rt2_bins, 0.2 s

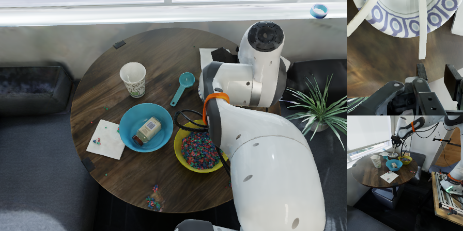R 782 -247 123, 40 -16 -90, 90 25 36, 26. Camera 275 -13 796, 46 1 -89, 1 -100 0

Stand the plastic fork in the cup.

0 132 124 115 126 129 127 151
